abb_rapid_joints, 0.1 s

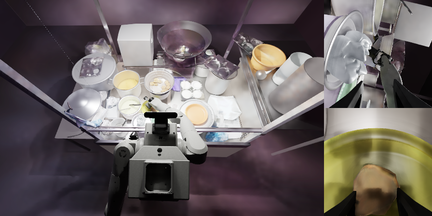R joints -56 7 92 28 -63 -39 7, 686 178 25, 26 27 -93, 72 -69 0, 49. L joints -59 11 4 -127 111 -1 14, 277 271 210, 99 0 -15, 15 17 97, 38. Camera -197 -31 1553, 49 3 -87, 2 -100 -2
T_ROB_R: MoveAbsJ [-56.0,6.8,92.4,27.8,-63.1,-39.0,7.1], vmax, fine, tool0;
T_ROB_R: g_MoveTo 49.5;
T_ROB_L: MoveAbsJ [-58.6,11.2,3.8,-126.7,110.9,-1.1,14.0], vmax, fine, tool0;
T_ROB_L: g_MoveTo 38.0;

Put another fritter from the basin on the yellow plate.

T_ROB_R: MoveAbsJ [-56.2,6.9,92.5,27.8,-63.1,-39.0,7.4], vmax, fine, tool0;
T_ROB_R: g_MoveTo 47.0;
T_ROB_L: g_MoveTo 38.2;
